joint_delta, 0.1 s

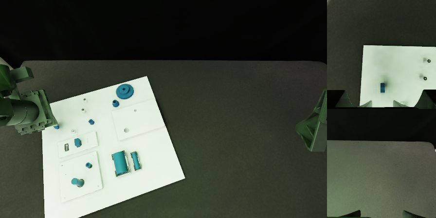R joints 0 73 72 -42 0 0, 336 -252 232, 73 -1 -68, -1 -100 1, 74. L joints 18 111 81 -31 -2 -3, 416 386 61, 45 18 -87, 36 -93 0, 37. Camera 201 32 567, 47 3 -88, 1 -100 -2

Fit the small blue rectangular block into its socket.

L502512516499499499499
